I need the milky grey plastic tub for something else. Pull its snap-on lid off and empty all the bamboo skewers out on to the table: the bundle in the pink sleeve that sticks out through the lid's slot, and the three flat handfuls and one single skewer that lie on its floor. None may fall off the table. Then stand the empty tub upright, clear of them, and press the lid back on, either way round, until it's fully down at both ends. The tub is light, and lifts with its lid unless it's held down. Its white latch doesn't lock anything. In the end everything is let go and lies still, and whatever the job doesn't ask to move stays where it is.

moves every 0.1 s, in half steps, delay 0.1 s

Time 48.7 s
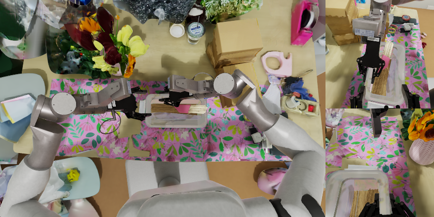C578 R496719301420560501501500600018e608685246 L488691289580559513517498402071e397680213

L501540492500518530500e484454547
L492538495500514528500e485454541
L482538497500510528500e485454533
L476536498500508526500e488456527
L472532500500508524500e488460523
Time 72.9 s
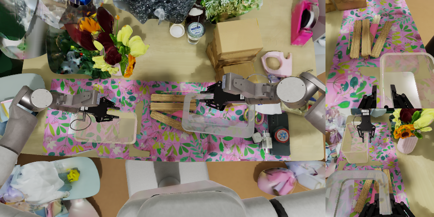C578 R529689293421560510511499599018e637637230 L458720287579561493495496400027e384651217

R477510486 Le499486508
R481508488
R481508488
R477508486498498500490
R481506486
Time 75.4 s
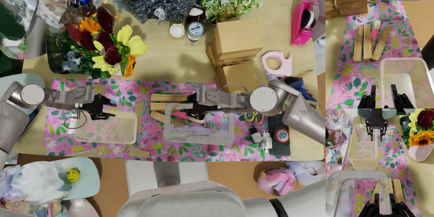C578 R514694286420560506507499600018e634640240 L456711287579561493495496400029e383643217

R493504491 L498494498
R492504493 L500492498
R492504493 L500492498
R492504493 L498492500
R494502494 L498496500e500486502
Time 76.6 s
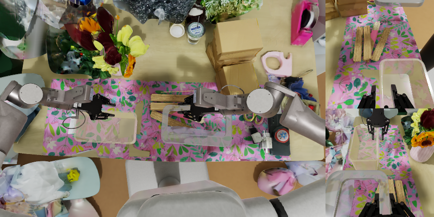C578 R512695285420560505506500600018e634641242 L456709287579561493494496400029e382641216

hold
L486498501502496500500e497498490
L450494502502486504500e491494461
L402488498501474508500e484488427
L364480489501464508500e484484398
L343476478501458510500e491482381
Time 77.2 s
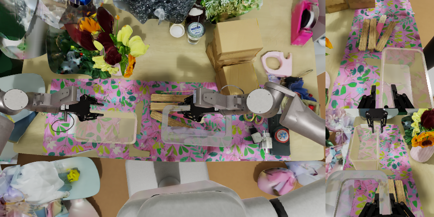C578 R512695285420560505506500600018e634641242 L442707287577564504507497400029e381639207

L340474465501456512500e499480378
L359474455501460512500e509480386
L389478455501468510500e513484409
L432484469502480504500e510490443
L473492486500492502500e506496476
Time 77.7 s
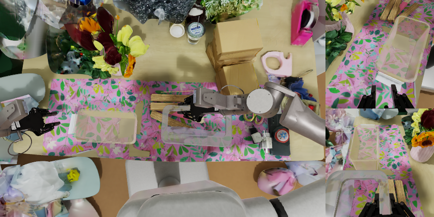C578 R512695285420560505506500600018e634641242 L408702279565570528540500408029e381635182

L496498496
hold
hold
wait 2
R496500502500498502490e498502506
R483502509e490506521
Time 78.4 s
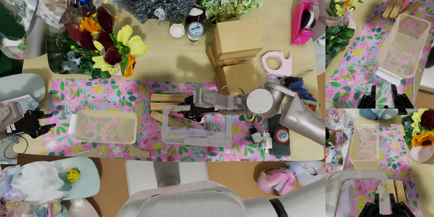C578 R512695285420560505506500600018e634641242 L406701278564571529541500409029e381635180

R467506517498500504490e481510541
R446508522496500506490e469514558
R430510525495498508490e456516573
R414514525495498508490e443516582
R404520525496498504490e429516589
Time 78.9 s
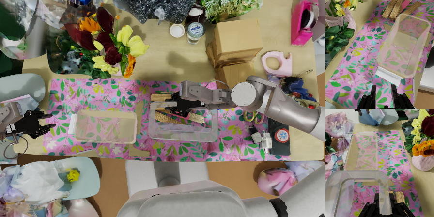C578 R501697289418557503506503600018e627644253 L406701277564571529542500409029e381635180

R392522518496498504490e415514590
R385526513496498502490e403512587
R379530507e391508580
R378530501500498498490e384504571
R380532491502496496490e379498559
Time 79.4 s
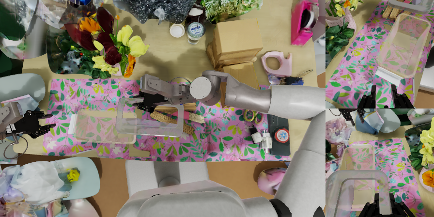C578 R470704293417555500505508600018e602647276 L406701277564571529542500409029e381635179

R387530487504498494490e380496545
R395526484506498494490e385492533
R405522481508498497490e394490522
R417518484508498497490e407490513
R433514483506498496490e423492506
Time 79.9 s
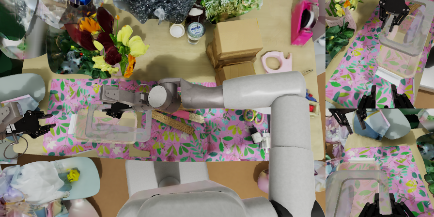C578 R444712289419559502505504600018e574646286 L406701277564571529542500409029e381635179

R451506490506500496490e444494502
R472502496e468496500
R488500501e488496501
R498500506
R500496506
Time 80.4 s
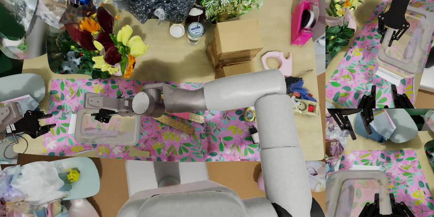C578 R435714286421561503504501600018e563645286 L406701277564571529542500409029e381635179

R500496504
R500496504
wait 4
R496504502
R492508501
R488510499
R490512497500500502490
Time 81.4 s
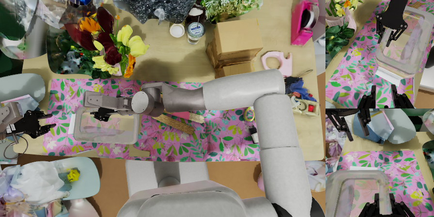C578 R434714287420560504505500600018e562645286 L406701277564571529542500409029e381635179

R492510497
R494512498
R492508497
R496508498
R498508498e500516496
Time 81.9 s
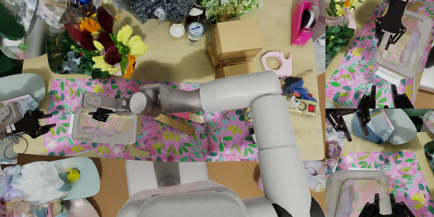C578 R432716288420559504505500600018e561647286 L406701277564571529542500409029e381635179

R498510498e502518496
R500508498
R500508500
R500508500
R500510500
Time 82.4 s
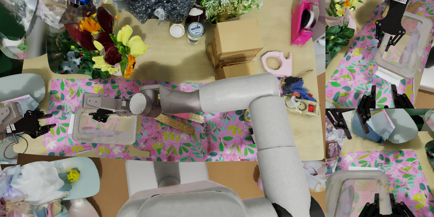C578 R432717287420559504505500600018e561649285 L406701277564571529542500409029e381635179

R500508498
R500510498502500500490
R500512498
R502512498502500500490
R502514498e504518496
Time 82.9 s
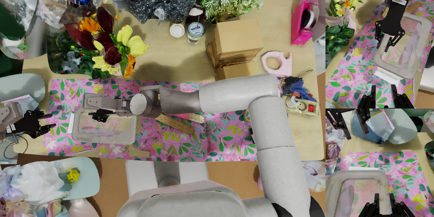C578 R432717288419558505505500600018e561650285 L406701277564571529542500409029e381635179

R504516496502500500490e506520496
R504510498
R502506498
R502506498
R502506498
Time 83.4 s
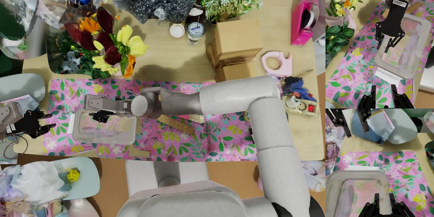C578 R432719287418557505505499600018e561652285 L406701277564571529542500409029e381635179

R502506498
R502506498
R502506498
R502506498
R502506498
R502506498
R502506498
R502506498
R502506498
R502506498
R502506498500498498522
R502506498500498498522
R502504500500500500517
R498496500
R498496500
R498496500
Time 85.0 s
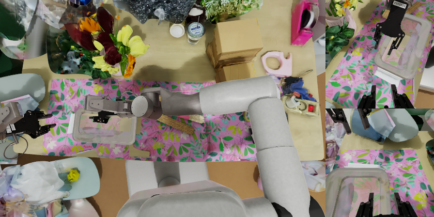C578 R432720287419558505505498600039e562653285 L406701277564571529542500409029e381635179

R498496500
R502484500
R506474500
R508470503
R508472503
R508472503
R508472503
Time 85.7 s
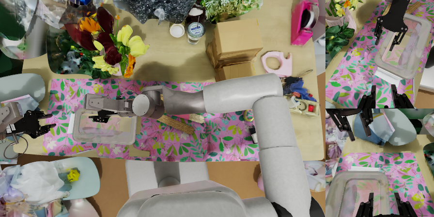C578 R433714287418558505505499600039e564650285 L406701277564571529542500409029e381635179

R508470503
R508470503
R504482502
R502494502
hold
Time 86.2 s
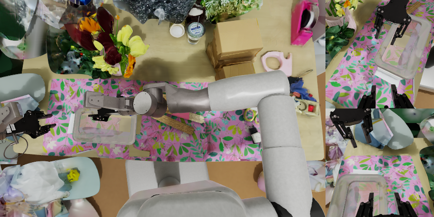C578 R435708287418557505505498600039e566647286 L406701277564571529542500409029e381635179

hold
hold
hold
hold
hold
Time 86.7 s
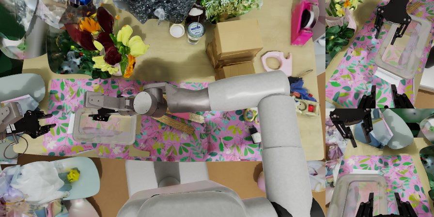C578 R435708287418558505505498600039e566647286 L406701277564571529542500409029e381635179

hold
hold
hold
hold
hold
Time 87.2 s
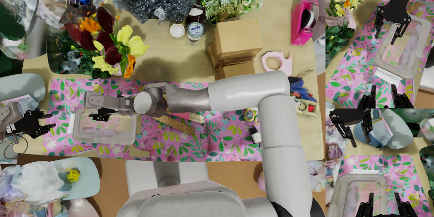C578 R435708287418558505505498600039e566647286 L406701277564571529542500409029e381635179

hold
hold
hold
hold
hold
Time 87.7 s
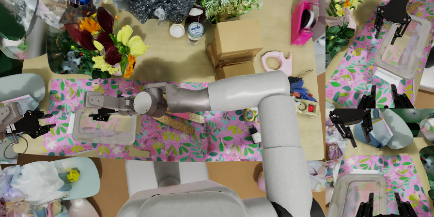C578 R435708287418558505505498600039e566647286 L406701277564571529542500409029e381635179

done
